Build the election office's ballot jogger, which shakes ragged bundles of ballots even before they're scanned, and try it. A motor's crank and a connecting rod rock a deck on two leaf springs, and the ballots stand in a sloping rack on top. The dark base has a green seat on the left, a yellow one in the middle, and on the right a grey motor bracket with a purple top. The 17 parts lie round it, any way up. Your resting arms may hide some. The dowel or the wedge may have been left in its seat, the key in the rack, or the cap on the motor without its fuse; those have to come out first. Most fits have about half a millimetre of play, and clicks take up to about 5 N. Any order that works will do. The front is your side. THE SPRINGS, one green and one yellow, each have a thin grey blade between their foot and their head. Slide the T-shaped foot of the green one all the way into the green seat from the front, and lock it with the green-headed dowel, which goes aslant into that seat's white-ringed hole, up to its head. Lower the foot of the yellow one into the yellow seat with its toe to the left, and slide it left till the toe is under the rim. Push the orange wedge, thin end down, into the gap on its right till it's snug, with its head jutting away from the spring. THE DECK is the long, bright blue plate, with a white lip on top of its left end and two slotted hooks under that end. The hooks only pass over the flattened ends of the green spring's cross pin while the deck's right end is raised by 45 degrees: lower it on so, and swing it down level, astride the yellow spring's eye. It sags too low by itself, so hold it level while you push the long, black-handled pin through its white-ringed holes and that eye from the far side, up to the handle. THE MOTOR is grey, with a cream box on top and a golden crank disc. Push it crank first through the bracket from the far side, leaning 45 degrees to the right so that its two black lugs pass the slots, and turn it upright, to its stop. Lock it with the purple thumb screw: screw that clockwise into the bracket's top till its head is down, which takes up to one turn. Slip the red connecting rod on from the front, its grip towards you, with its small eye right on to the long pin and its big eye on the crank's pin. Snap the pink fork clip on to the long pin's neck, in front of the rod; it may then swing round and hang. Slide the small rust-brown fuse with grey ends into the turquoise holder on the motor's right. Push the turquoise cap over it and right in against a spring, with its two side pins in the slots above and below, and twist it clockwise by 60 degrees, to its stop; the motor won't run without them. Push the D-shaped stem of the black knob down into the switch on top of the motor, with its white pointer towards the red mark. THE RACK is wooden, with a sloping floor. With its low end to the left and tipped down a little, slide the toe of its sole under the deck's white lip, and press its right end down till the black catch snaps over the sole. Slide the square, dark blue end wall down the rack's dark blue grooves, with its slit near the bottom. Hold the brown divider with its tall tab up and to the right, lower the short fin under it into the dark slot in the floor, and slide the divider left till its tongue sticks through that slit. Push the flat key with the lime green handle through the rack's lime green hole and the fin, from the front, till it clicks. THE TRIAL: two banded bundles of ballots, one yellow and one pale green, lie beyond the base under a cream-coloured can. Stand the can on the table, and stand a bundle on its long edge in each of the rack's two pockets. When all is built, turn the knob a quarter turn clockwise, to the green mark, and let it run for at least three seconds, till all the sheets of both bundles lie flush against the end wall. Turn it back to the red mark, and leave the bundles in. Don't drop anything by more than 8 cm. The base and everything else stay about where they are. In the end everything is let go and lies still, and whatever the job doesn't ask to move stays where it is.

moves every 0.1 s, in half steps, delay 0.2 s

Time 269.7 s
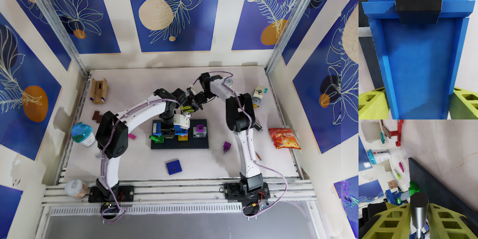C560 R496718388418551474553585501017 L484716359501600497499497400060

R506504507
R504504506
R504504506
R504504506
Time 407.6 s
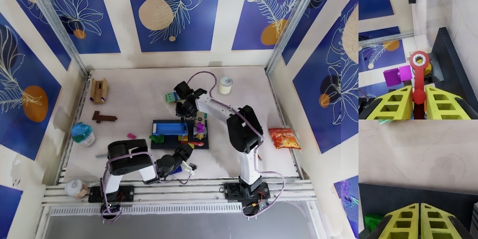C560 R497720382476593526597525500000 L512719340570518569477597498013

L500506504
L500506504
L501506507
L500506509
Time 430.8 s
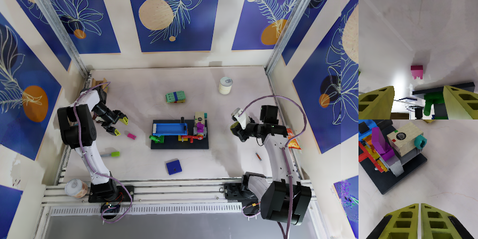C560 R554703354447570548567499574000 L422726365545587481543498590055

L503500495
hold
L499496502
hold
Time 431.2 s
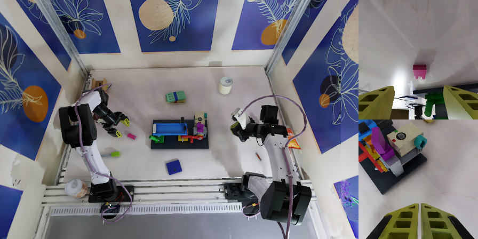C560 R554703354447570548567499574000 L424727363546586478543500590055

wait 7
L500502504
L503506508505500503500
L507516508508498502500
L512524503508498502500
L516528499506498501500
L516522503508498502500
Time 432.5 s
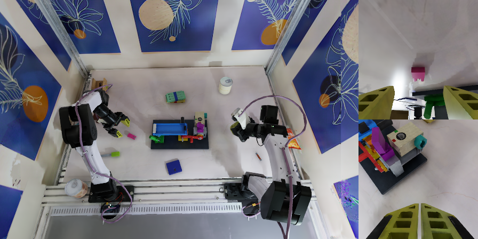C560 R554703354447570548567499574000 L424728363546586479542499591055

L513512506508498502500
L510508507506500501500
L508506506506500501500
L510508502
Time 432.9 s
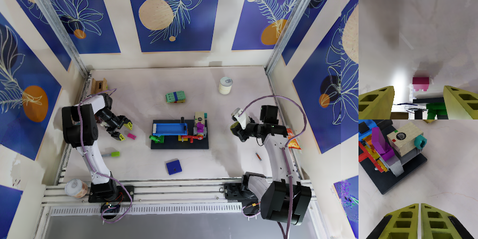C560 R554703354447570548567499574000 L426733362546587479543499591055

L512510497
L511508496503498499500
L509504500
L506500501503500499500
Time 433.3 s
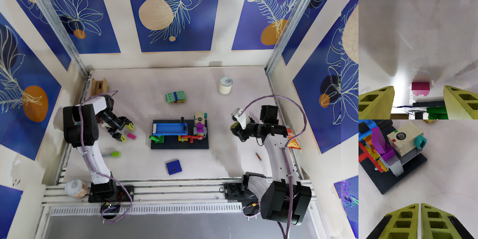C560 R554703354447570548567499574000 L428735361545587479543499590055

L504500500
hold
hold
hold
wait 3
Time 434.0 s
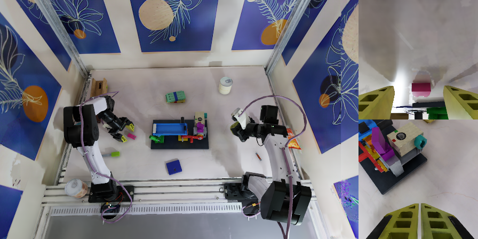C560 R554703354447570548567499574000 L428735360546586479543499590055

hold
hold
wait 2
L499500502500500500460
L499500502500500500460
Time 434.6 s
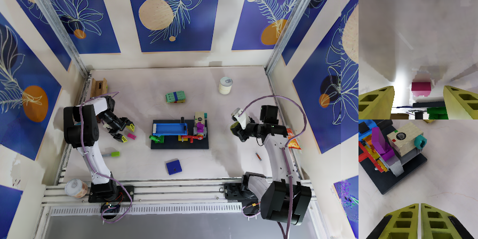C560 R554703354447570548567499574000 L429735360546587480543498590055

L498500504502500501463
L499500502500500500481
L499500502500500500482
L499500502500500500482
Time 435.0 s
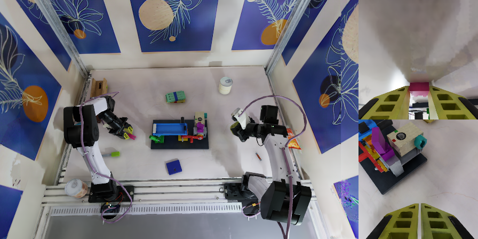C560 R554703354447570548567499574000 L429735360546587480543498590019

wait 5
L499490497497500501490
L498480490495500502490
L496466485493502506490
L496450480493504510490
L498442466494512522490
L500440453496518531490
L506448436498524541490
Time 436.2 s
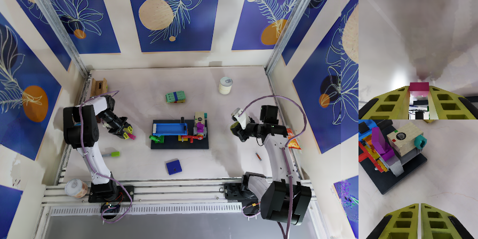C560 R554703354447570548567499574000 L429733360544587479544499590019

L506458423498526546490
L506468408499524548490
L503472404502522547490
L501472405509520546490
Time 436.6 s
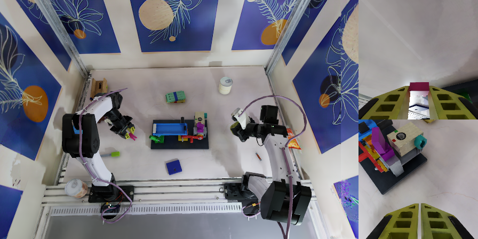C560 R554703354447570548567499574000 L433724354527594480556501583019

L501470410516520545490
L500470411521518543490
L499470413525516541490
L496472416532512535490
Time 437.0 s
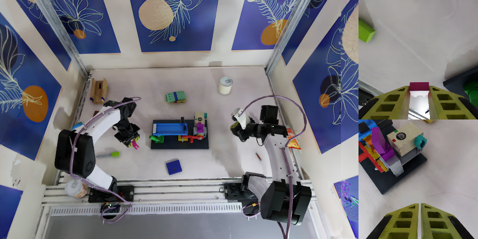C560 R554703354447570548567499574000 L439719341507599487568504573019

L495472418536508532490
L484482446526500525490
L485482453528498520490
L487482452534498516490
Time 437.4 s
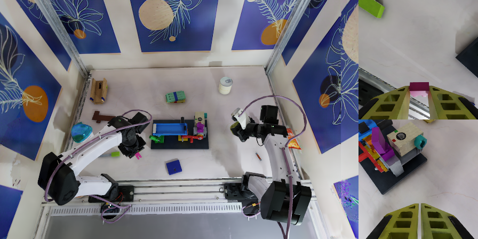C560 R554703354447570548567499574000 L445713327497600505578499563019

L495480449537506511490
L496478463535504506490
L491484482531500504490
L493488486531502506490
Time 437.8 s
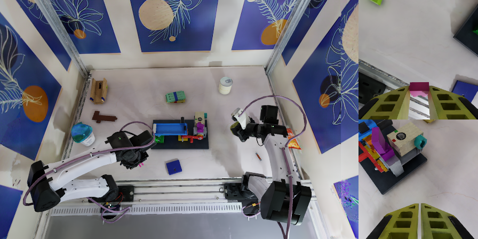C560 R554703354447570548567499574000 L449710318498598520583490555019

L504488497530506501490
L514486509530510497490
L521486521530512492490
L533484524532516489490
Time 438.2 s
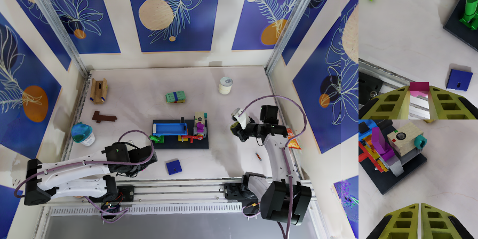C560 R554703354447570548567499574000 L452707313503595531586482547019

L541482539535516488490
L547480551536516486490
L549480561537516487490
L550478563537516487490
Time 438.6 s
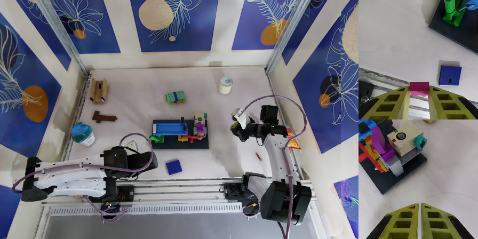C560 R554703354447570548567499574000 L456706314511591539588473538019

L551474566539512488490
L550472568541510488490
L550472568541508488490
L547474569542506491490
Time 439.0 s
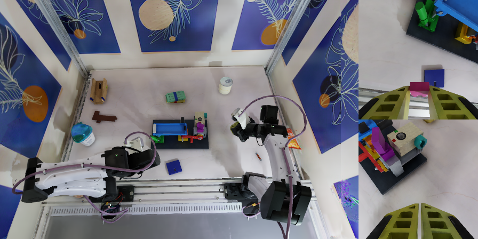C560 R554703354447570548567499574000 L463704320521585548589463527019

L546472571542502491490
L546470571543500489490
L546468571543500489490
L546466571543498489490
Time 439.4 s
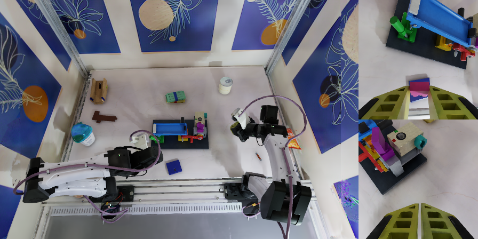C560 R554703354447570548567499574000 L470702326528577558588455517019

L553462580549496490490
L560458588554494488490
L552458582552492489490
L554458583551488491490
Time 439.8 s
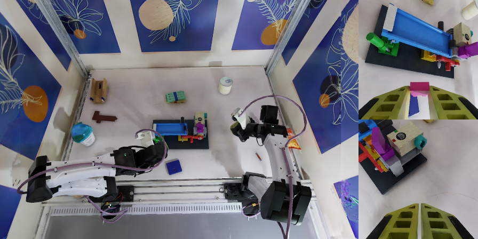C560 R554703354447570548567499574000 L477700334532566568586450508019

L553458585551486491490
L540464570544486492490
L530476558536486495490
L523486549529486496490
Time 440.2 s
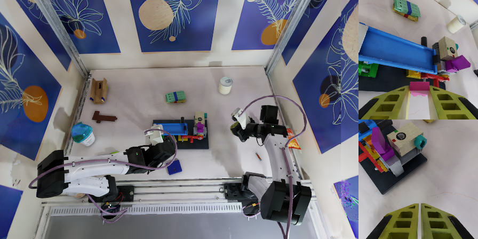C560 R554703354447570548567499574000 L486700342533553578585448500019

L514492540521486497490
L510500529517490497490
L506498520513490495490
L505504518512492499490
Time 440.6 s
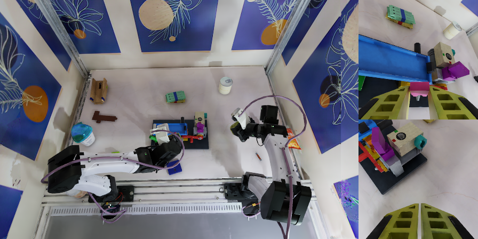C560 R554703354447570548567499574000 L490701346531547583586449497019

L499506515509492500490
L497504516509492500490
L499504515510492498490
L499508515509492500490
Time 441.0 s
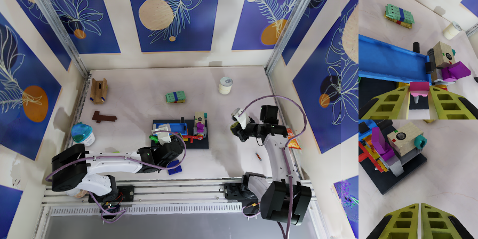C560 R554703354447570548567499574000 L492703347531546583586448497019

L499510515509492500490
L498508513509492500490
L498508513509492500490
L497502512509492500490
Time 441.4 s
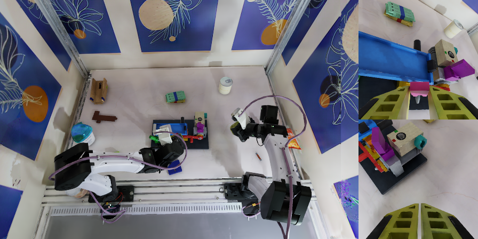C560 R554703354447570548567499574000 L492705347531547583586449497019

L495498511509492500490
L495494511510492498490
L495494511510492498490
L495494511510492498490
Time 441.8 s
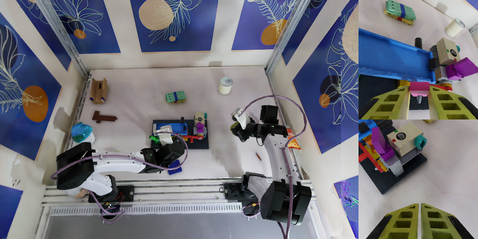C560 R554703354447570548567499574000 L493706347530548583587450497019

L495494511510492498490
L496494509509494500490
L498494508507496499490
L500496504
hold
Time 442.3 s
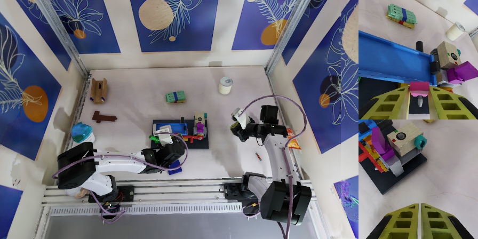C560 R554703354447570548567499574000 L492706348528545585586449498019

hold
hold
hold
hold
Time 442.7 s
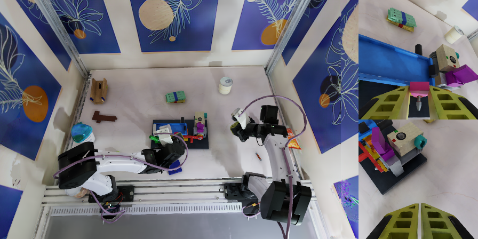C560 R554703354447570548567499574000 L492705349527543586586449498019

L501504498
L504504497
L504508497
L504508497
L503506499
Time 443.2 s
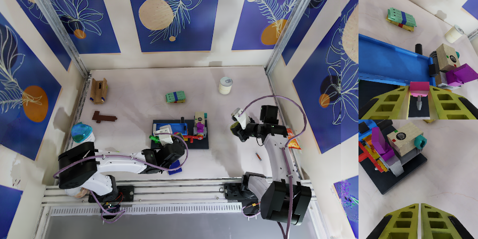C560 R554703354447570548567499574000 L492706349527543586586450498019

hold
hold
hold
hold
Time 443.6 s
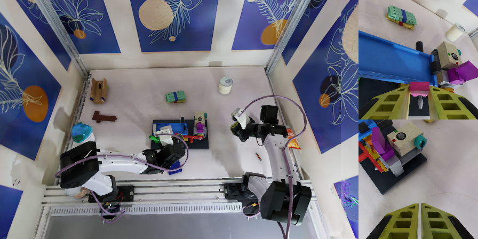C560 R554703354447570548567499574000 L493707349527544586587450497019

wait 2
L502502501
L504504502
L504506500
L504504500
L504504500
L504504502
